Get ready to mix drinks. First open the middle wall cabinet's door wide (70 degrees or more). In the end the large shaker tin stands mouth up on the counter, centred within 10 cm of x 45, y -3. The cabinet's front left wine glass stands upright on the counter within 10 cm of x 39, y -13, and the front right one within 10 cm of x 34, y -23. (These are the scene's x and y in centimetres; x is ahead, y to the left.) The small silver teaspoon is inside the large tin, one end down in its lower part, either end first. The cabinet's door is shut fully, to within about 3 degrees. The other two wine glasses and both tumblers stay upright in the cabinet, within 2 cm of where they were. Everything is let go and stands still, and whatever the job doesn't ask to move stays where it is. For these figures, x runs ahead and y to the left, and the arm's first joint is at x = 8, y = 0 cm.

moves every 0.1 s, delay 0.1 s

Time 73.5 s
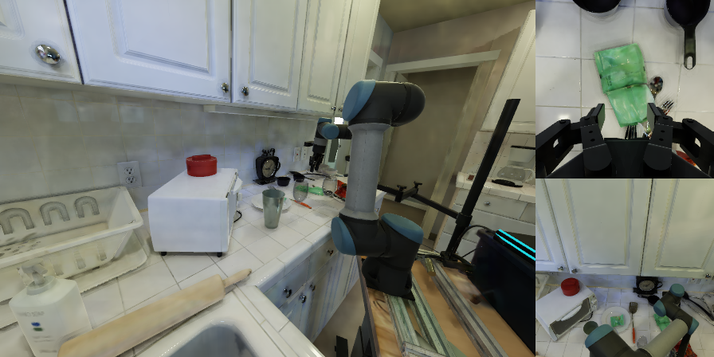C518 R579571527499600505567497575050

R547533527483496471500
R539526522486496476500
R532521518489497480500
R522514512492498486500
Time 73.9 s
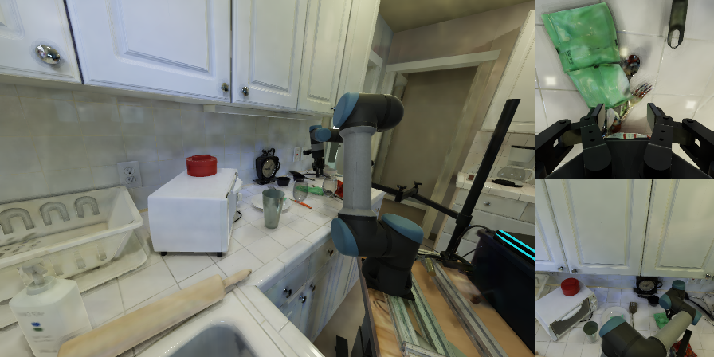C518 R590580534524597491563492578050

R514509508495499491500
R508505504497499495500
R504502502
R502501501
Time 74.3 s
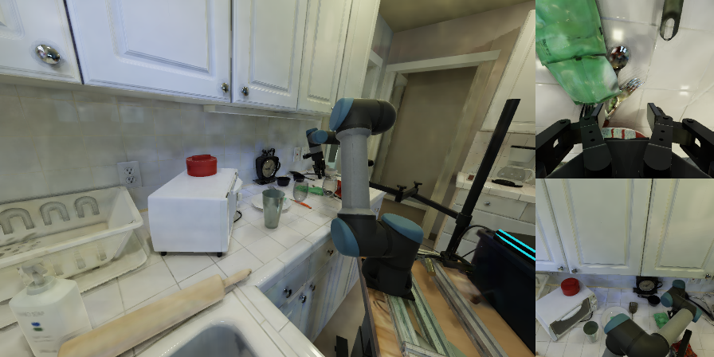C518 R594583536533594487561490579050

hold
hold
hold
hold
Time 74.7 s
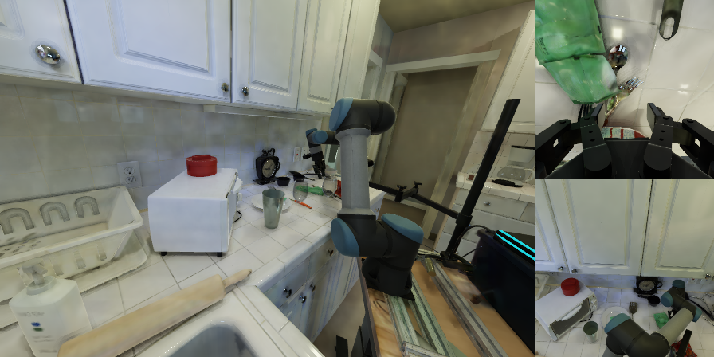C518 R595583536533593486560490579050

R495507504500506502486
R490514508499512504486
R484522512498519506486
R479528515498524507490
